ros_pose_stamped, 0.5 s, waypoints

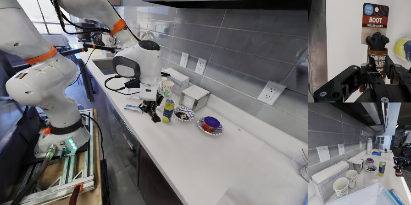R 384 -61 120, 17 16 -97, 94 25 21, 20. Camera 172 -513 523, 36 74 -57, 92 -38 9
pose: {position: {x: 0.3840, y: -0.0611, z: 0.1202}, orientation: {x: 0.600, y: 0.791, z: 0.119, w: 0.019}}
gripper: {position: 0.0205}

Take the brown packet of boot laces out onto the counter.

pose: {position: {x: 0.3778, y: -0.1084, z: 0.0618}, orientation: {x: 0.590, y: 0.798, z: 0.120, w: 0.014}}
gripper: {position: 0.0004}
